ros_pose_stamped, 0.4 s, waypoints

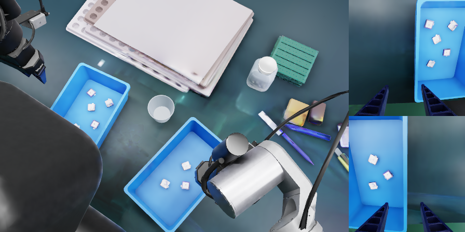R 241 -199 143, 3 11 -99, -16 -98 -11, 45. L 244 315 166, 1 -11 -99, 11 -99 11, 47. Camera 125 -171 943, 27 17 -95, 54 -84 0
right_pose: {position: {x: 0.2406, y: -0.1993, z: 0.1431}, orientation: {x: -0.995, y: 0.081, z: -0.010, w: 0.056}}
right_gripper: {position: 0.0450}
left_pose: {position: {x: 0.2441, y: 0.3155, z: 0.1663}, orientation: {x: 0.997, y: 0.057, z: 0.002, w: 0.054}}
left_gripper: {position: 0.0469}

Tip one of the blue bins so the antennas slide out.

right_pose: {position: {x: 0.2371, y: -0.1932, z: 0.0967}, orientation: {x: -0.995, y: 0.082, z: -0.004, w: 0.055}}
right_gripper: {position: 0.0447}
left_pose: {position: {x: 0.2446, y: 0.3149, z: 0.1666}, orientation: {x: 0.997, y: 0.057, z: 0.005, w: 0.052}}
left_gripper: {position: 0.0461}
